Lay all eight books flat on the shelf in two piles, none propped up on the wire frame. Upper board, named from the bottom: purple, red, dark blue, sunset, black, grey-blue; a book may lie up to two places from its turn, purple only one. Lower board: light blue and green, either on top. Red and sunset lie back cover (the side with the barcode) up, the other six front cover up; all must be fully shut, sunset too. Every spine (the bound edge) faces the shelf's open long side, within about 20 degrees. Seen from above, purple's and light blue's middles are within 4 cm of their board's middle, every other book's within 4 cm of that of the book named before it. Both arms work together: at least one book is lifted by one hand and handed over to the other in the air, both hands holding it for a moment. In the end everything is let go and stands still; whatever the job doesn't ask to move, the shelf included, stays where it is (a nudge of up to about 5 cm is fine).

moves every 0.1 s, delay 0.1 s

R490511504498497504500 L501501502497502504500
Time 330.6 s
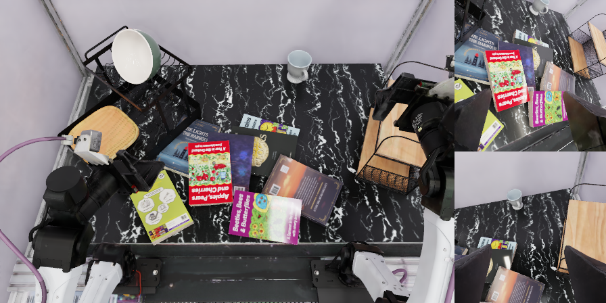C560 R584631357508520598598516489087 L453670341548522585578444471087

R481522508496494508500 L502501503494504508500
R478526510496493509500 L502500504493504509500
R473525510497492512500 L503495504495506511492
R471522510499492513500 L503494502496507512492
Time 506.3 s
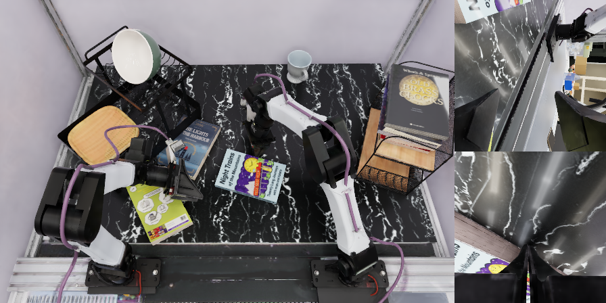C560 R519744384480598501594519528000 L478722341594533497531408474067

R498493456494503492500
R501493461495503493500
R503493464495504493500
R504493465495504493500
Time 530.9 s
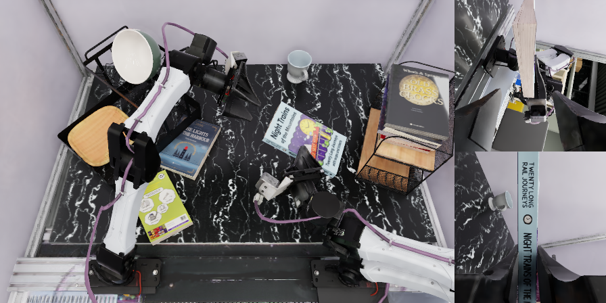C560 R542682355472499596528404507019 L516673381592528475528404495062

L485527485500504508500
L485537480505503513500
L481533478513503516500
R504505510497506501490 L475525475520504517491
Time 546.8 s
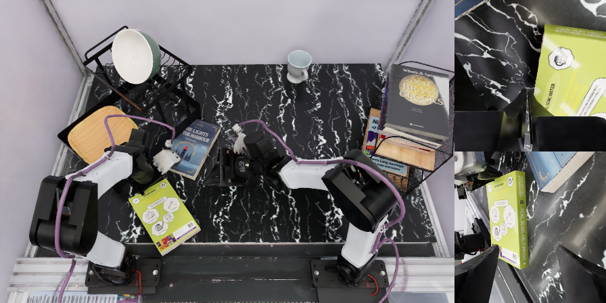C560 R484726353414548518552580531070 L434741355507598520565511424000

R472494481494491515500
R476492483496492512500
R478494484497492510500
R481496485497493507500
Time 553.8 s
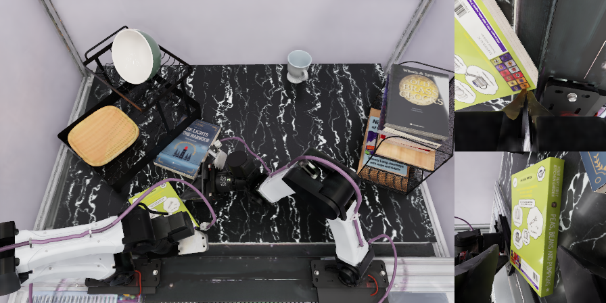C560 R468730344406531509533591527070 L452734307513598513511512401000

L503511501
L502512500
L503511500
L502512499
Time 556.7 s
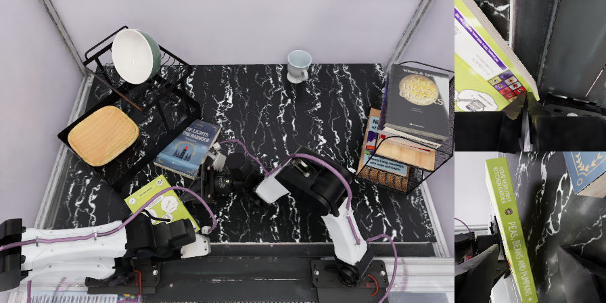C560 R466734345406532509533591525070 L454740307516597516512514402000

R469491487502493503500 L501512499
R467492485501493502500 L501512499
R468495484501493501500 L501512499
R477496488500495501500 L501512499
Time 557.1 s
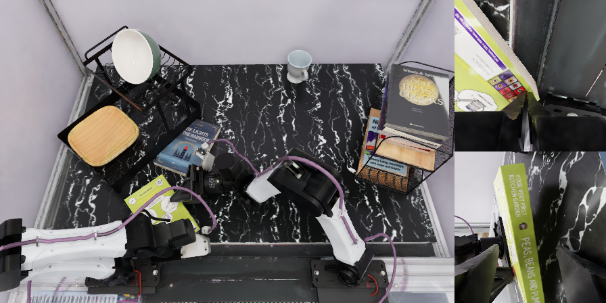C560 R458733343404529504529591529070 L454740307516597516512514402000

R486497492500497501500 L501512499
R493497495500498500483 L501506497
R495496497500499500483 L502500494
R494495497500498501460 L504497481
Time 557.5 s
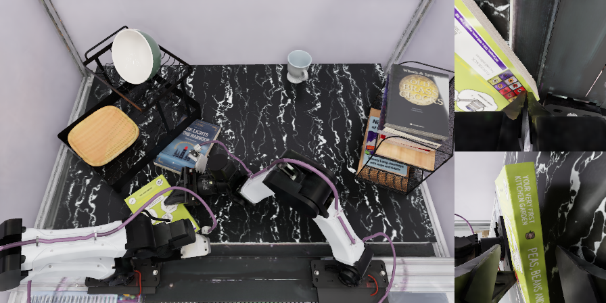C560 R455733341404529502529591529060 L454740307516597516512515402000

R494493498501499502460 L506493469
R494493498501499502460 L506490460497499500500
R495493496501498502472 L505488462496495500500
R498497496501498501476 L503488473496493500500
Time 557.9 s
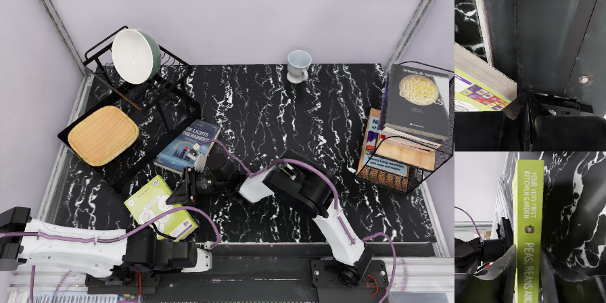C560 R454732342404529502528592528025 L455739298517597516505515401000

R502492496502498501477 L503489486498492500500
R505487497502498500477 L501492495499493500500
R507483497 L501493499500495501500
R507483497 L501493500
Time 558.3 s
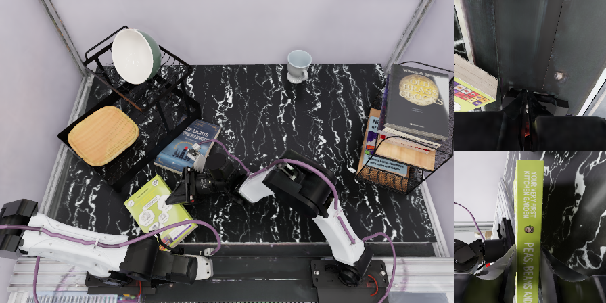C560 R454732341404529502528592528025 L456738293517598514510513401000

R508481497 L502493500
R509481497502498502490 L502493500
R509480498502499502490 L502494500
R510477498502499502490 L501496500
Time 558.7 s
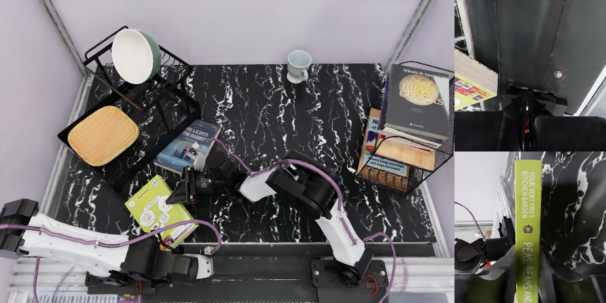C560 R454731341405530501530592527023 L456737293516598514511513401000

R511476498502499503490
R511475499502499503490
R509476499502499504490
R507476499501498504490
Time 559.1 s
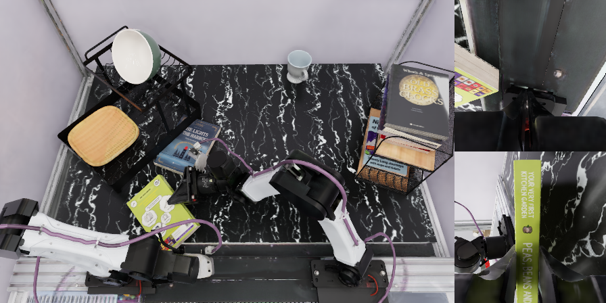C560 R456730341405532502531591528023 L456736293516598515512513402000

R505476499501498505490
R505476500501499505490
R505477499501498505490
R505477500501498505490
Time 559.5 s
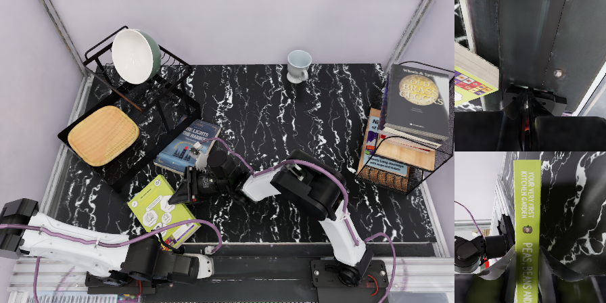C560 R456730341406533502532590528023 L456736293515598515512513402000

R503478499501498505490
R501480498501498505490
R500486501501499504490
R500493503
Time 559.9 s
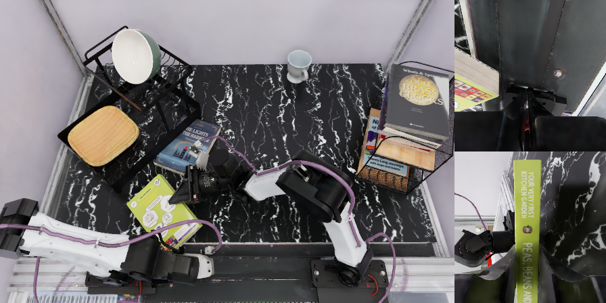C560 R457725339405530499529591530023 L456736293515598515512513402000

R499498504
R499499504
R498499502
R498500502
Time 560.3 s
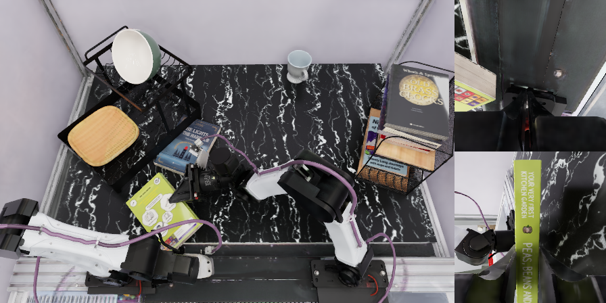C560 R457724339404529499528591530023 L456736293515598515512513402000

R499501502
R499502501
R499503501
R500503501
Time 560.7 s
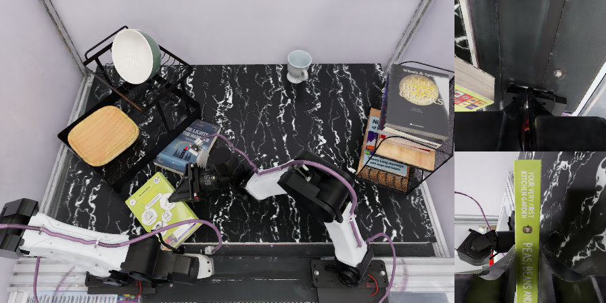C560 R457723340404528499526592530023 L456736293515598515512513402000

R500503501
R500504501
R505494512501507498490
R510485524502513496490
R511484525502513496490
R516475531503516496490
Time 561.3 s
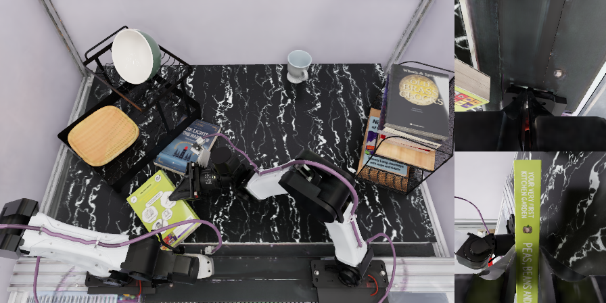C560 R457723341404529502529591530023 L456736293515598515512513402000

R519471533504517496490
R522474532503518494490
R527475532503519492490 L501495513500503502500
R530478532503520491490 L503490525500505504500
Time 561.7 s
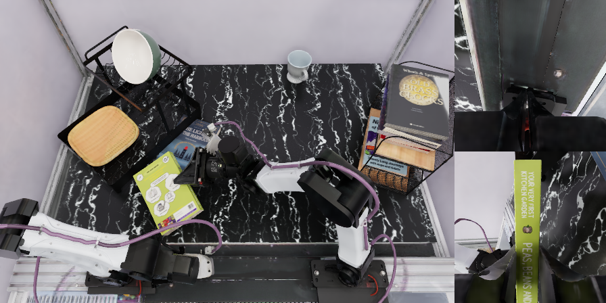C560 R462715350406530518535590528023 L456736293515598515512513402000

R531482530503519491490 L504486533499507505500
R533485528504519490490 L502489537499511505500
R535488527505518489490 L500493538499515505500
R537489526505518489490 L499496540499517505500
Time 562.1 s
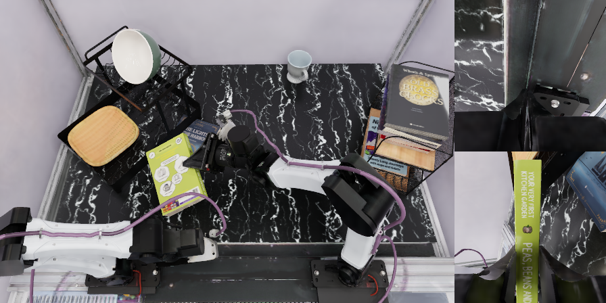C560 R470706360414534537544587523023 L458732305513598517512516402000

R529493520504513491490 L501498528498516504500
R530492519505513490490 L503499530499516503500
R532493519506513489490 L505500533499516501500
R537491520507514487490 L505501542500515501500
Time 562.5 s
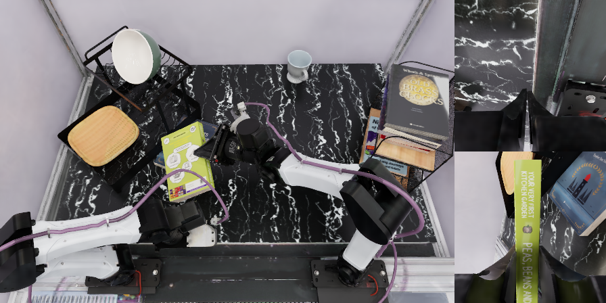C560 R478702366422538550553583519023 L456731315507598517501517401000

R531490517507512490490 L506501533500512499500
R532489518508512489490 L507501533501514499500
R533491518508512488490 L507500535501514499500
R537492519508512485490 L506500544500514499500
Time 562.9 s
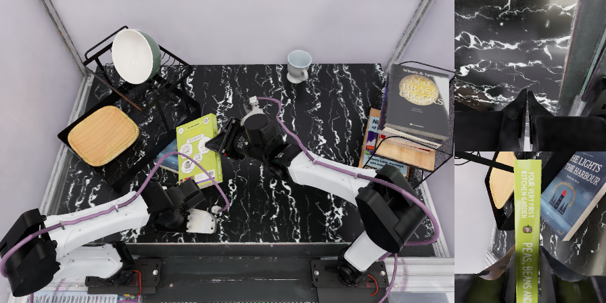C560 R486699371431541560561577517023 L455731326505598517493517402000

R531492517507510488490 L506500535500511498500
R532490517508510487490 L507499535500513497500
R531488517509509486490 L507497536500514496500
R534486519510509483490 L506496543499514496500
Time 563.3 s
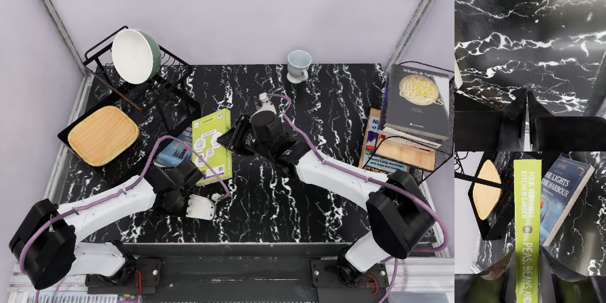C560 R495699374442546567570570514023 L455730338504598518485518403000

R528485517509508487490 L505498534500511496500
R527482518510507486490 L506498533500513495500
R527480519511506485490 L505498534500514494500
R530479520512506483490 L504496543499514493500
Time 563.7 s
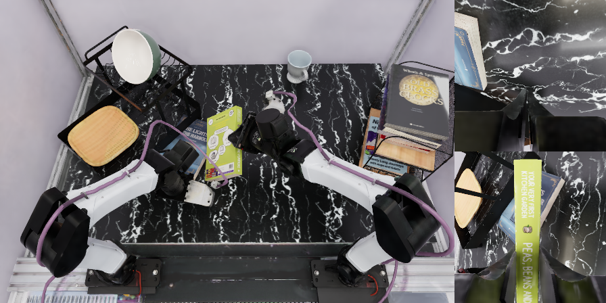C560 R502700377451549572578561512023 L455729348505598518478519404000

R524478518510506486490 L504498534500511493500
R529478519511506482490 L505507531500512493500
R532479521511505478490 L506516530500512493500
R529481518510504481490 L506516525500510493500
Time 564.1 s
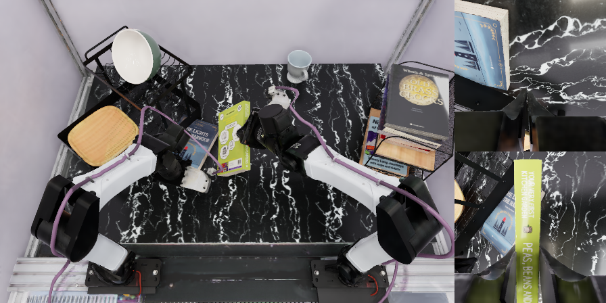C560 R509699381461551577587548512023 L454729360510598518470520407000

R533483520510505478490 L506510519501507493500
R535485520510504475490 L509502509502506493500
R538485522510503470490 L509499504501504494500
R540485524510503468490 L507500502500503495500
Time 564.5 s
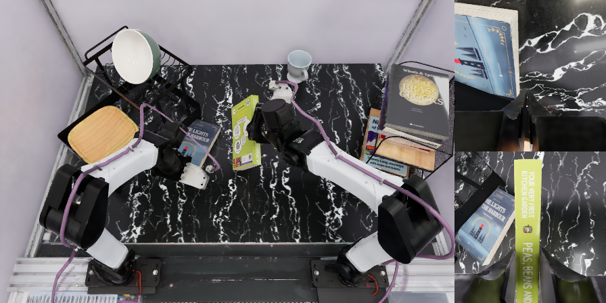C560 R515698384470552580593534513023 L454732365512598517466520408000

R540488525509503466490 L506500501500502495500
R540493524506502464490 L505500501500501495500
R538499523504502462490 L503500500500500497500
R538502523502502461490
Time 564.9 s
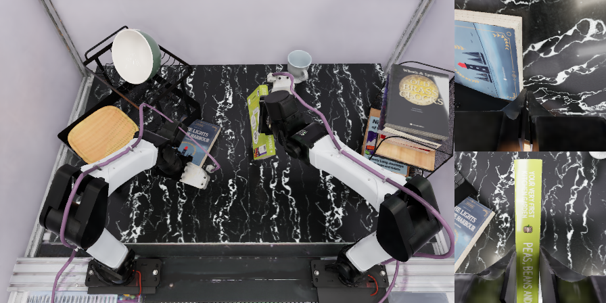C560 R525694390484550585599506515023 L455732365516597517464522409000

R538502522501501461490
R538501521501501461490
R538499521500501461490
R537499521500501460490 L499500498
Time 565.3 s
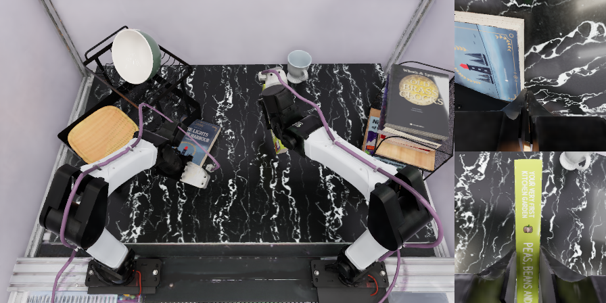C560 R533696396497552585596478517023 L456732366517597517464522409000

R535500521499502460490
R535502521498502460490 L499500499
R535504521498503460490 L499500499
R536505521498504460490
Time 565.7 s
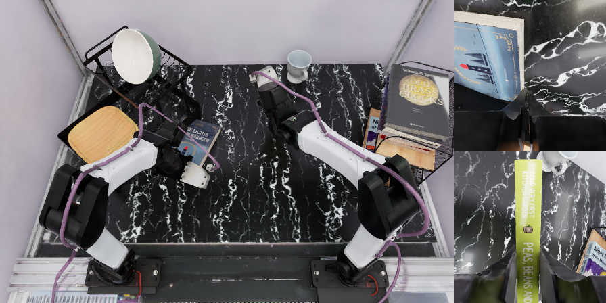C560 R539699401510552585585452519023 L456732366517597517464522409000

R536507521498506460490
R535508521499508461490
R536511521499511462490
R538513519500514462490 L499501499
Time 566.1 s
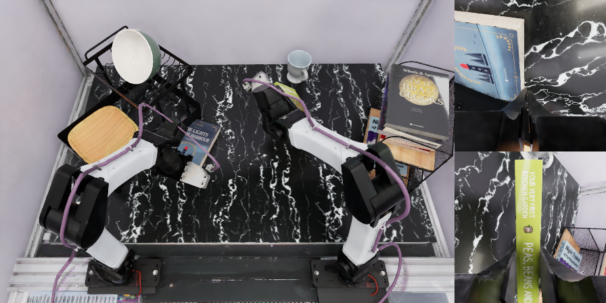C560 R545705406523550583570432521023 L456732366517597517464522409000

R543513516501519464490 L499501499
R548512513502523466490 L499501499
R553505511502527469490 L498501499
R556499508502529470490 L498501499
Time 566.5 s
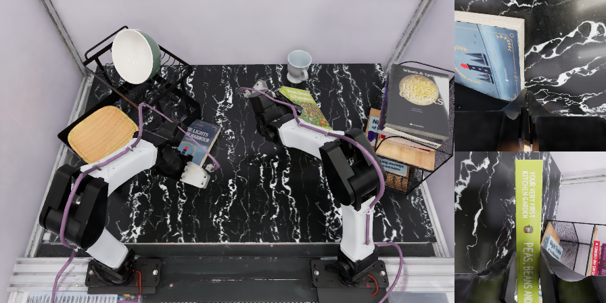C560 R554716412546542578551416515023 L456732366517597517464522409000

R557492504501530473490 L498501499
R553489498500528475490 L499501499
R547489493498525477490
R535489489496520480490
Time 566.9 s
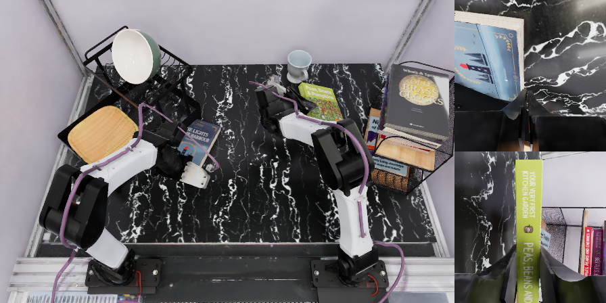C560 R567718417566531568542409501023 L456732366517597517465522409000

R529492486494517481490
R525493485493515483490
R525494484493514484490
R525494484492514485490
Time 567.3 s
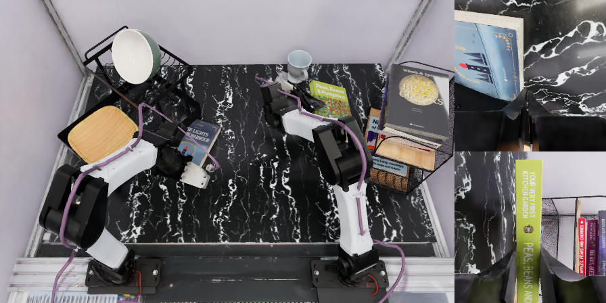C560 R573717417574527562537407496023 L456732365517597517465522409000

R524494484492513485490
R522494485492513485490
R521495484492512485490
R520495484491512484490
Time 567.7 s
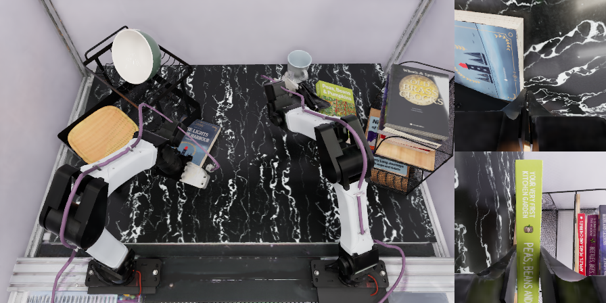C560 R577717417578526557536407493023 L455732366517597517465522409000

R518495484491511485490
R515494485491510485490
R513493486491509486490
R511493486491508486490
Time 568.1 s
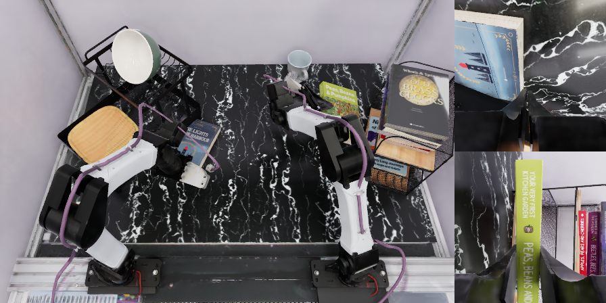C560 R579718416580525555535407492023 L455732366517597517465522409000

R511493486491508486490
R511493486491508485490
R510493486492507486490
R509493487493506488490
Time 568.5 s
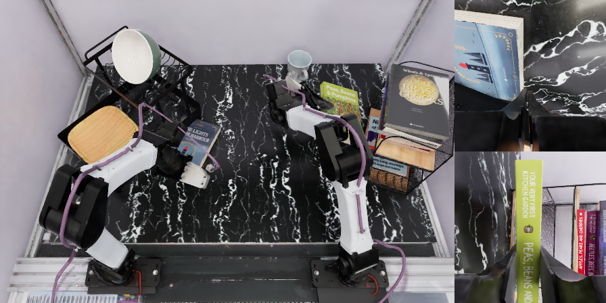C560 R580718416582524553532406493023 L455732366517597517465522409000

R508492488494505490490
R506492491496504492490
R504494494498503495490
R502497497499502497490
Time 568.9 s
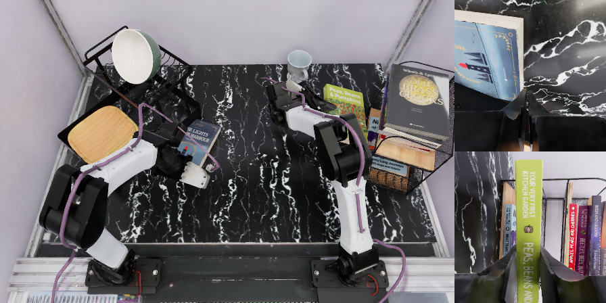C560 R582716413585520548524403497023 L455732366517597517465522409000

hold
hold
hold
hold
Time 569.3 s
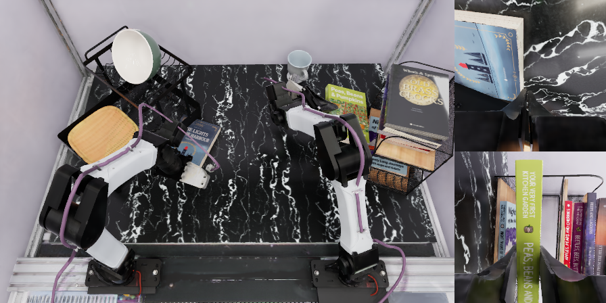C560 R582715413587518547522402498023 L455732366517597517465522409000

R513503495501504501490
R527504489501508501490
R527503489501508501490
R534504485501510501490
R535503482501511501490
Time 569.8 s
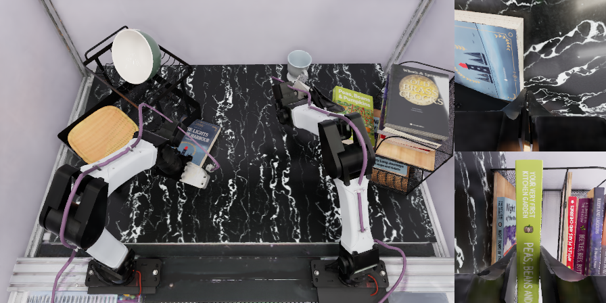C560 R589716411589519541522402496023 L455732366517597517465522409000

R526503484501509500490
R528502482500510500490
R532502481501511500490
R533503482501509500490
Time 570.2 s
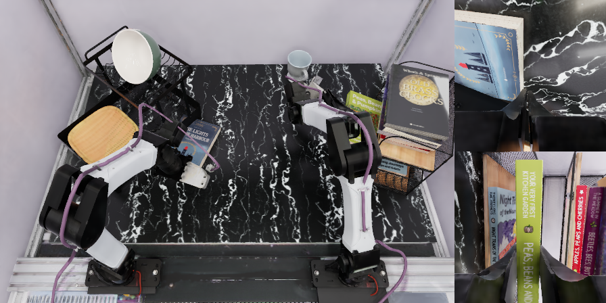C560 R597718408592519533522403495023 L455732366517597517465522409000

R534505482501507499490
R531508483501503499490
R527508483
R516497491503499500490
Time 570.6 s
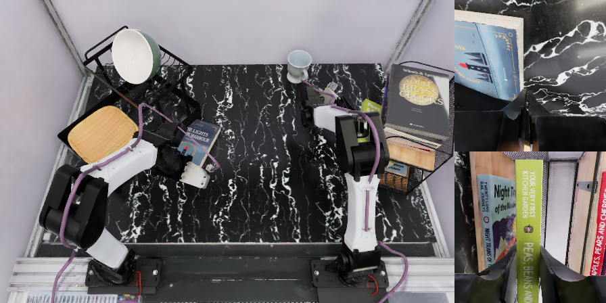C560 R609723401595519524521402496023 L455732366517597517465522409000

R514487498507498501490
R512484502509498502490
R512488498507498502490
R510494499505497503490
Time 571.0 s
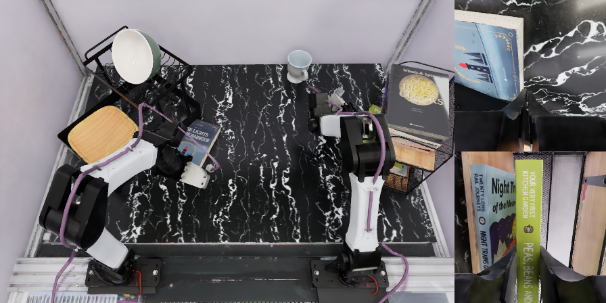C560 R614725399596517523519402496023 L455732366517597517465522409000

R507498499505497503490
R504500500504496503490
R502501501504496504490
R502503501504496504490
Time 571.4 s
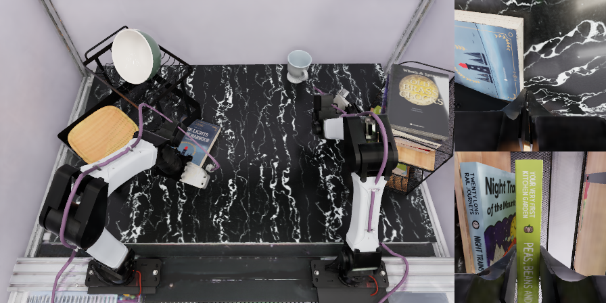C560 R617725398596516522518402494023 L455732366517597517465522409000

R503506501503496504490
R503507500503496504490
R501507501502495504490
R500506501501495504490
